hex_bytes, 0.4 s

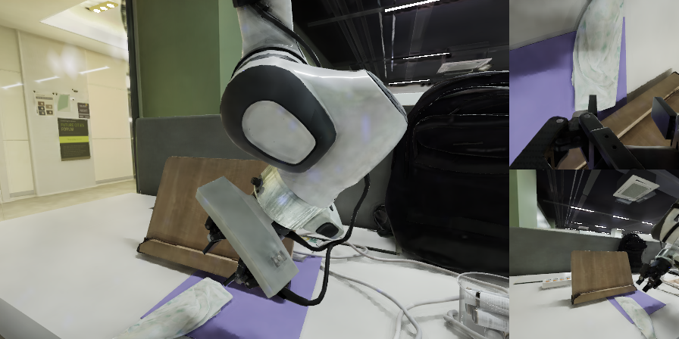R -58 211 400, -55 73 41, -61 -68 40, 57. Camera 310, 0 13 99, 100 0 0

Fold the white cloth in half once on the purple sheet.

7FA9476359388347EF005
